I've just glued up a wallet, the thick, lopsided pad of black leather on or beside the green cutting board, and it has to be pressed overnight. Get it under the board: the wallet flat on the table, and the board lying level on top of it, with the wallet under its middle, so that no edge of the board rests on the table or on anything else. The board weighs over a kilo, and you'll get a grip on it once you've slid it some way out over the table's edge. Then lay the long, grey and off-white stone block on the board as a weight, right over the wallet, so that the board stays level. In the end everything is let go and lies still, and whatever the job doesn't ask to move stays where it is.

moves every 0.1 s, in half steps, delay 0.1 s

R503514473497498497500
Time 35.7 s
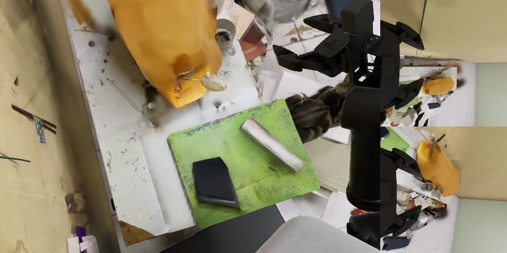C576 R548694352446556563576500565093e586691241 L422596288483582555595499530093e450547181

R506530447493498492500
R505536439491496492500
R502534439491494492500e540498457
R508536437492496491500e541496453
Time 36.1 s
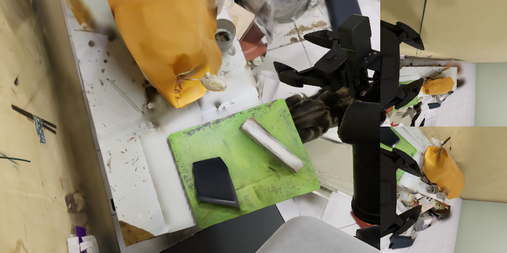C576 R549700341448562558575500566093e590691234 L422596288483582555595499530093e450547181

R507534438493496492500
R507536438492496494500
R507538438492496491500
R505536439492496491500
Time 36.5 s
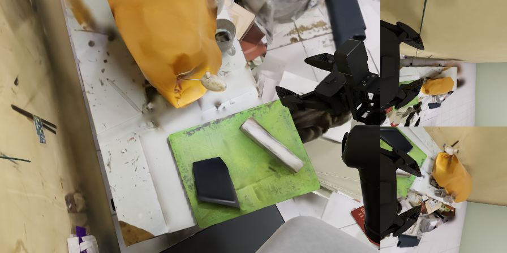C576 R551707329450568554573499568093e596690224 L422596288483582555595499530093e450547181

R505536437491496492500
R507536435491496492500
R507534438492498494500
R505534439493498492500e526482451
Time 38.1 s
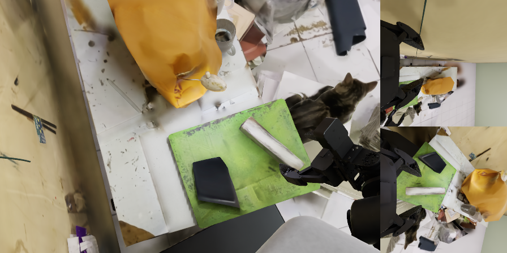C576 R556729290459584537568500574093e609678195 L422596288483582555595499530093e450547181

R501508486499500498500
R502508487
R499506487499498498500
R499506487e515494502
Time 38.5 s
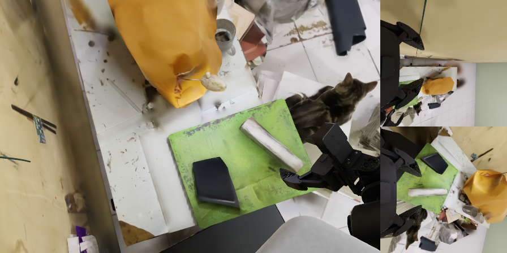C576 R556730288460584536567500574093e609676192 L422596288483582555595499530093e450547181

R499504493e515496505
R503502497
hold
hold
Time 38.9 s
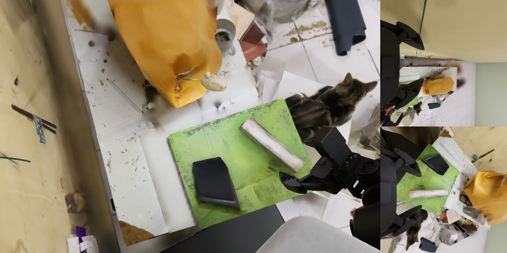C576 R556731287460584536567500574093e610676193 L422596288483582555595499530093e450547181

hold
R493524517499500498489
R487548533499500498489
R486540526500498500491
R484534522500498500489
R482540521500500500492e500514527
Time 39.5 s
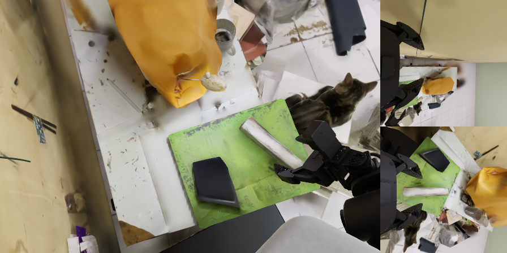C576 R554739292461585535567500575081e609679197 L422596288483582555595499530093e450547181

R483528515498500501494e507508523
R489522509500498500492
R488524513500500500493
R485528508498500501495
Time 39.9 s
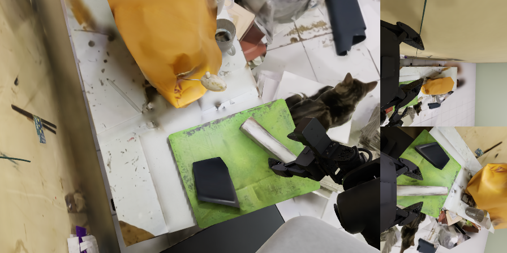C576 R551745295461585535567500575071e609681201 L422596288483582555595499530093e450547181

R488514505e510502515
R491512502498500501493e517498517
R497512505500500500494
R494514505500500500495
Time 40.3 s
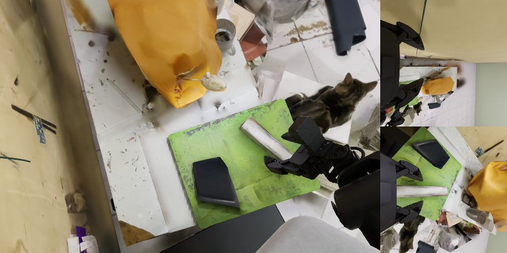C576 R550747296460585535567500575066e610681203 L422596288483582555595499530093e450547181

R493512504
R490510504
R490512504e512500516
R491510502e516498518
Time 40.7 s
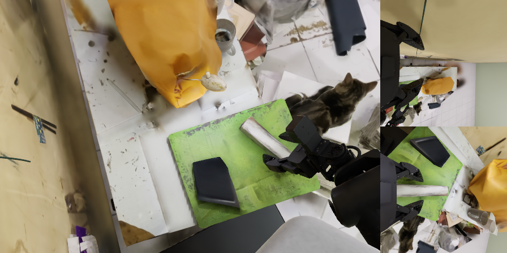C576 R548750297460585535567501574063e610682204 L422596288483582555595499530093e450547181

R498504501499498498460
R497502500500500500460
R496500501500500500460
R496502498500500500460
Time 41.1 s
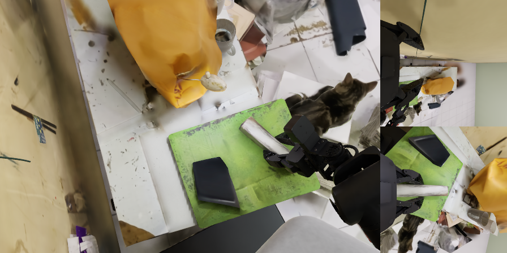C576 R549750298461585535567500574040e611682206 L422596288483582555595499530093e450547181

R496502498500500500460
R497502497500500500460
R497500497
R497500497
R497500497
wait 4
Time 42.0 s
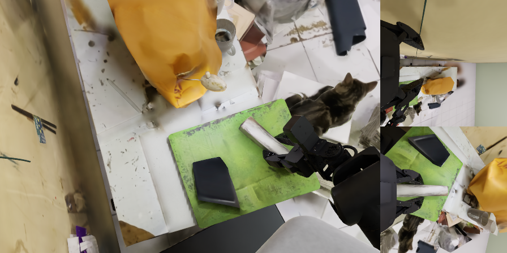C576 R548750298461585536567500574040e611682207 L422596288483582555595499530093e450547181

R496484501
R497466505498498501490
R485466537501482502490
R474472573508468501490
R472480589510466499490
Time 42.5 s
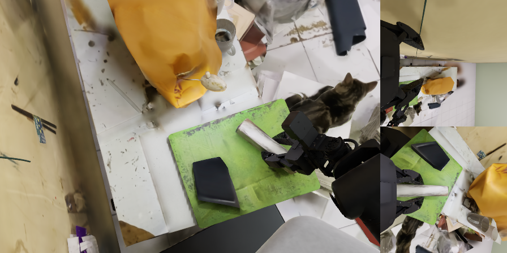C576 R545748300457586528558502582040e614682216 L422596288483582555595499530093e450547181

R470486585506466500490
R482486558506480500490
R485484561508480501490
R473488566504470502490
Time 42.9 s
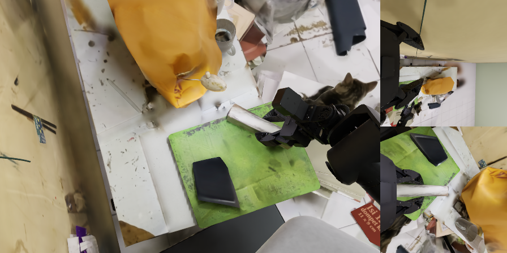C576 R541748310452586521543502590040e618682232 L422596288483582555595499530093e450547181

R483484560506480500490
R485484564507480499490
R472488565504468502490
R482484558506480500490
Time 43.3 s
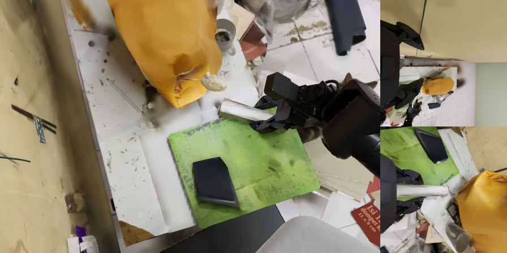C576 R536748319448585508521503598040e617679248 L422596288483582555595499530093e450547181

R486484566507482499490
R473488563504472502490
R482482558504482502490
R485486556506484500490
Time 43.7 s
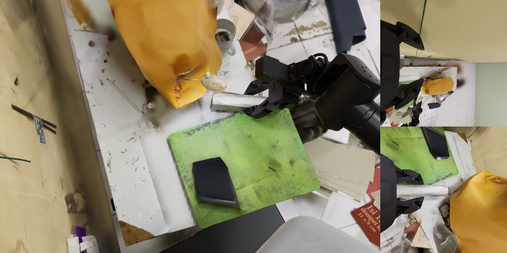C576 R533748329448585502508502600040e614676260 L422596288483582555595499530093e450547181

R478494548504478502490
R480490550504484502490
R485496537504494502490
R484504522
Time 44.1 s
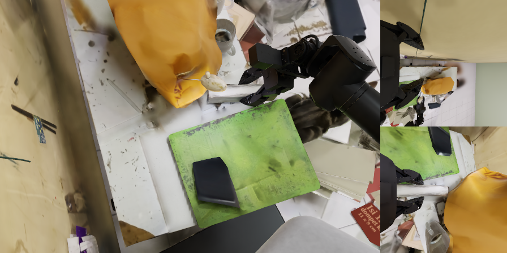C576 R529749335448585496496502600040e609674267 L422596288483582555595499530093e450547181

R488508513
R488500516
R489496518
R489494518505500503490
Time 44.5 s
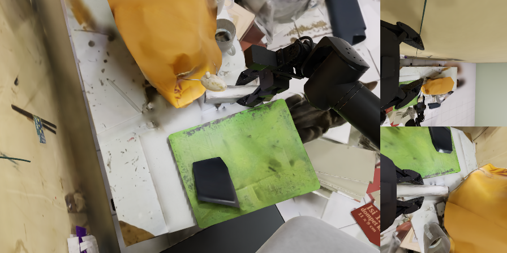C576 R528753334448585496496503600040e607675268 L422596288483582555595499530093e450547181

R492496515
R492496515
R492498515
R495496512
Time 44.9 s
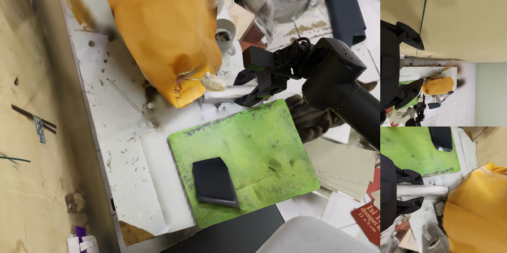C576 R527754335447585497496501600040e605675268 L422596288483582555595499530093e450547181

R498496510
R499496508
R499496508
R499496508
R499496508
R501496507
R501496507
R501496507
R501496504
R501496504
R501496504
R500496503
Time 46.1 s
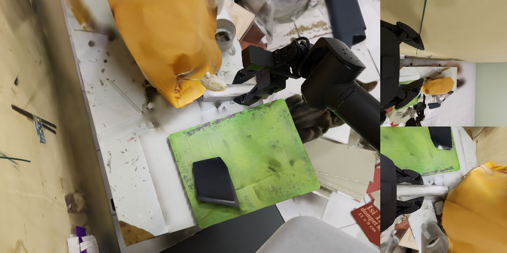C576 R527754336447585498496500600040e605675268 L422596288483582555595499530093e450547181

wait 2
R498498501500500500524
R498498501500500500524
R498498501500500500521
R503508495499500498509
R503510492
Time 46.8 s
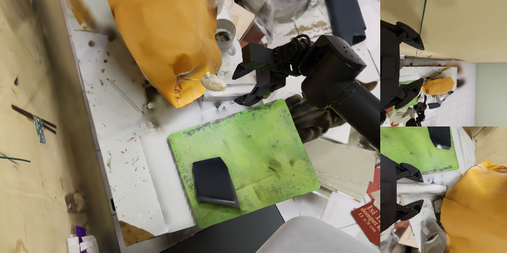C576 R526753337447584499496499600062e605675269 L422596288483582555595499530093e450547181

R503508492
R502506496
hold
hold
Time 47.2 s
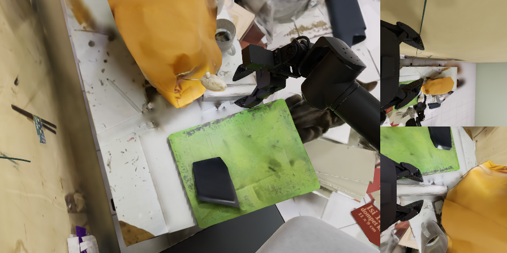C576 R526754336447585498496500600062e606675268 L422596288483582555595499530093e450547181

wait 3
R514462501
R527424500
R533410501
R528420489
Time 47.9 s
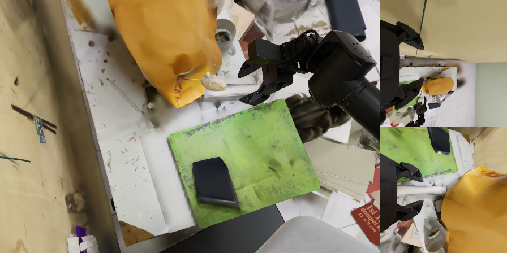C576 R531742336447585498497500600062e611673268 L422596288483582555595499530093e450547181

R514458458500494497500
R504488438502490496500
R499502423499490496500
R502506426500490494490
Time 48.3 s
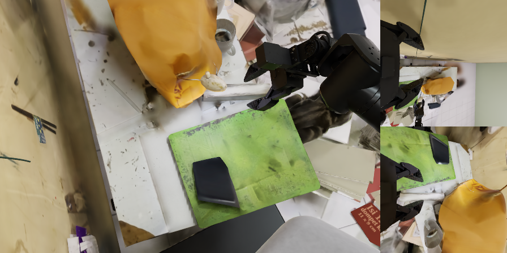C576 R532737327449586496492500600062e617671265 L422596288483582555595499530093e450547181

R499506429500490494490
R499510426500490494492
R499506448500494497500
R499510448501494492495
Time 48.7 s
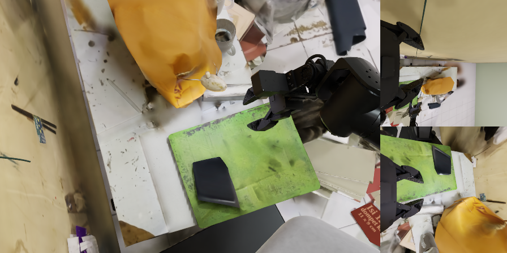C576 R531738312452588493486500599053e622671260 L422596288483582555595499530093e450547181

R500512439502492487500
R492514422502488487500
R496510447502492490500
R495510446501492489500
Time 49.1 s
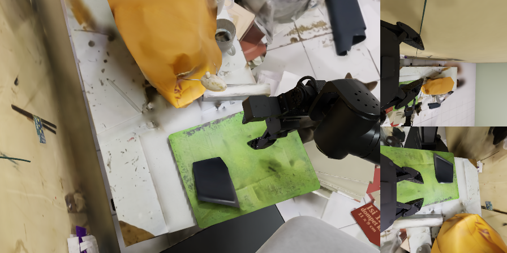C576 R531741300461592492481500598049e622671259 L422596288483582555595499530093e450547181

R498514440504492483500
R492516427504488483500
R492510446502490487500
R492508454501492492493
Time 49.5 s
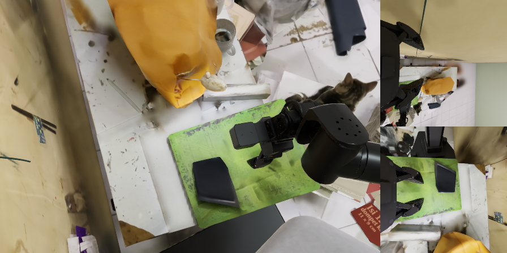C576 R531744289472596494476499597049e620672260 L422596288483582555595499530093e450547181

R494508460502494490493e481512503
R494508460501494492494
R494506466500494494500
R497504476500496494500
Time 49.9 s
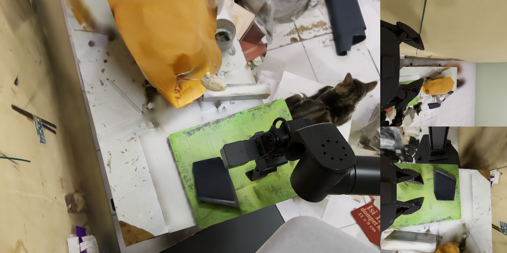C576 R531746283478597494472499596042e617673261 L422596288483582555595499530093e450547181

R497504479500496494500
R495502483
R495502483500498497500e489510494
R498502486e488512492
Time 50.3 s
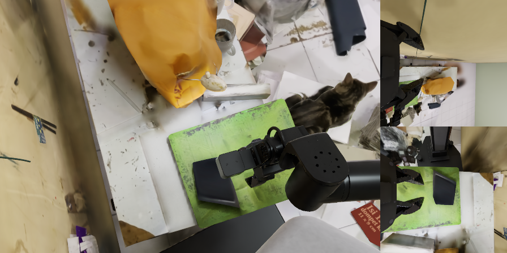C576 R530746280481598495471499596042e614674263 L422596288483582555595499530093e450547181

R500506482499498496500
R501504486
R498502491
hold
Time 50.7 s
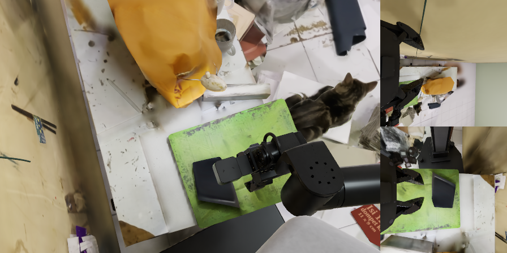C576 R530747277483598495470500595042e613676262 L422596288483582555595499530093e450547181

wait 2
R495518497
R489538496
R484534490
R478522490
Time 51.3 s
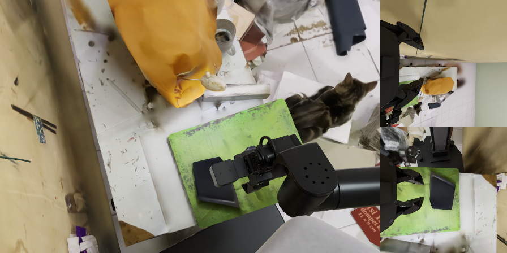C576 R528752276483598495470500595042e610678260 L422596288483582555595499530093e450547181

R468510488
R464504486e461522489
R454500481e451526487
R449502475
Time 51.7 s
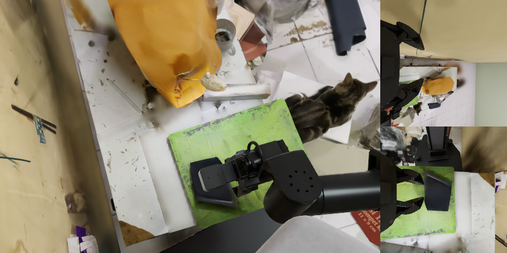C576 R521753274483599496471499596042e603681259 L422596288483582555595499530093e450547181

R444502472
R444502472
R444500472e440520483
R445500474e442520476
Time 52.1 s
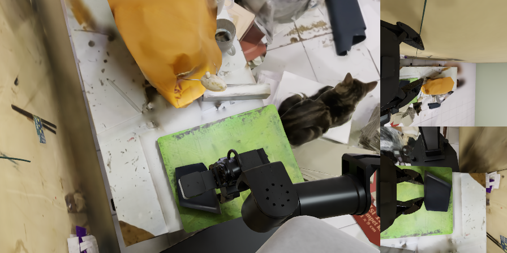C576 R509753270483598495470499595042e592685258 L422596288483582555595499530093e450547181

R448504474
R452502476
R470502481
R477502486
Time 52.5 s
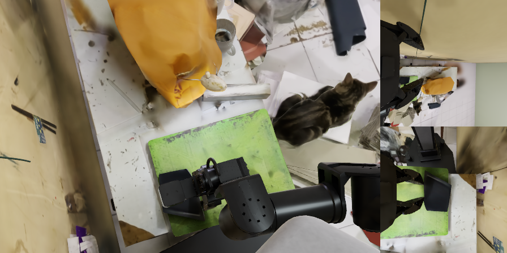C576 R500753266483598495470500595042e583688255 L422596288483582555595499530093e450547181

R475502487e473508478
R474500486e473510476
R487502488
R489502491
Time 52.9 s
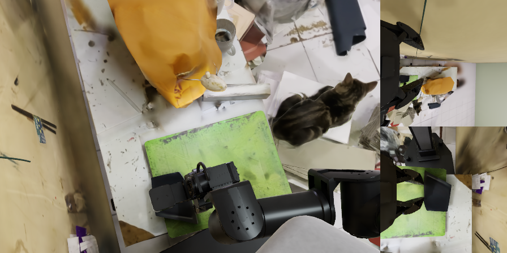C576 R497753264483598495470499595042e579688253 L422596288483582555595499530093e450547181

R486502491
R485500489
R488502489
R486502491e487504485
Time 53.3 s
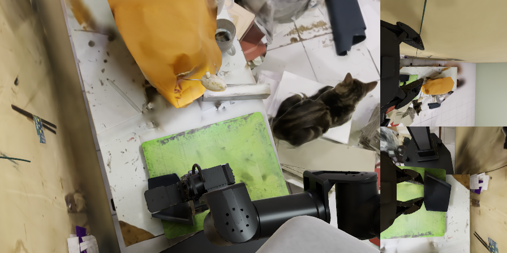C576 R494753263483598495470499596042e576689252 L422596288483582555595499530093e450547181

R486502491e485504483
R492502491
R498500494
R500500494
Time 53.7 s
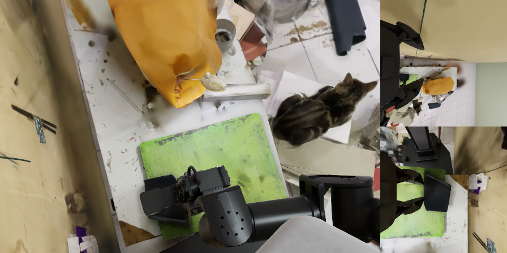C576 R492753263483598495470499595042e574689250 L422596288483582555595499530093e450547181

R500500494
R499500496
R499500496
R499500496
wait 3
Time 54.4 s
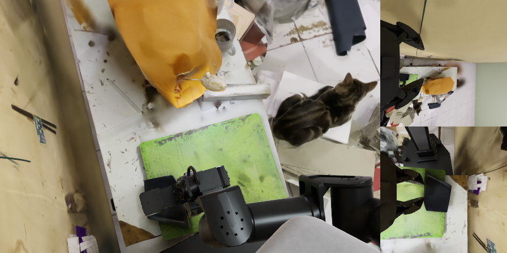C576 R492753262483598495470500595042e574689251 L422596288483582555595499530093e450547181

R502478506
R505456512
R477464534
R450484546503502503500
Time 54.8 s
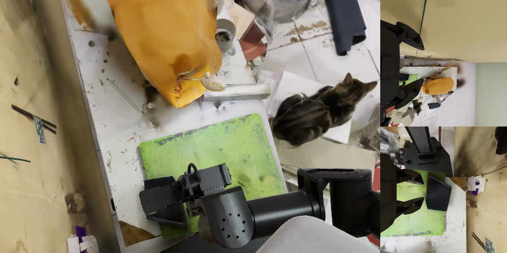C576 R492749263484598493470502595042e573688254 L422596288483582555595499530093e450547181

R453492541501504504500
R455496542501506504500
R445500543501504504500
R445498543501504504500
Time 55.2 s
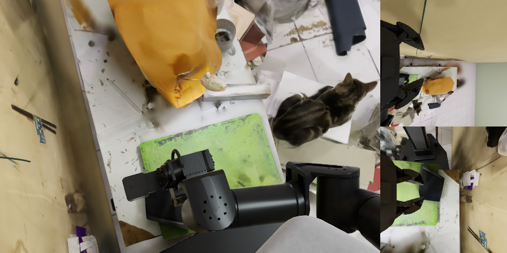C576 R480748270481598493470501595042e564686255 L422596288483582555595499530093e450547181

R446498545500506506500
R443500547500506506500
R446500545500506503500e456470538
R446502545500504503500
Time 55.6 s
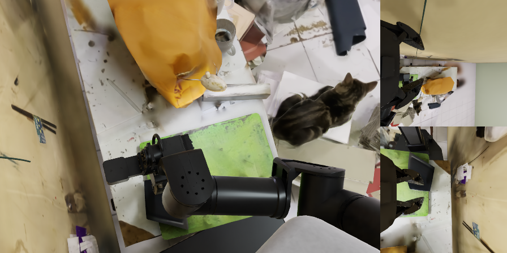C576 R468749277477597491473502596042e555682258 L422596288483582555595499530093e450547181

R443500553504502505500
R453498549505504503500
R475510535
R491526524
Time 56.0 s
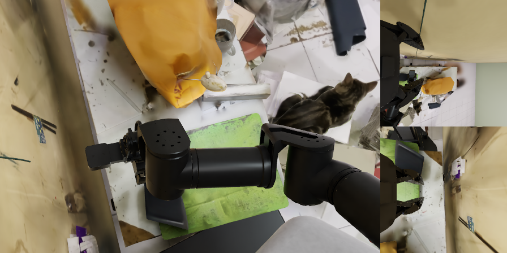C576 R459750283475596493475501597042e548673269 L422596288483582555595499530093e450547181

R501540513
R502542511
R519524513
R533506516
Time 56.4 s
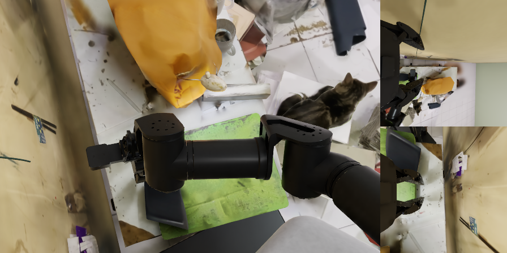C576 R459757284475596493474501597042e548671271 L422596288483582555595499530093e450547181

R546500510
R552500502
R559502501
R564506503
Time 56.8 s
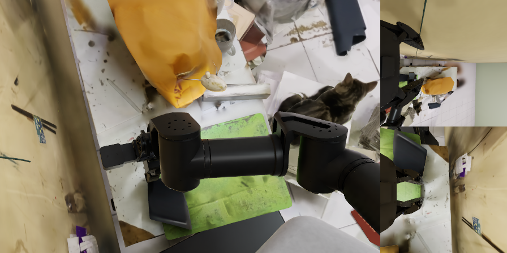C576 R466756284474596493474500596041e556673273 L422596288483582555595499530093e450547181

R565508501
R569508500e560504514
R572510500e559502512
R574512502
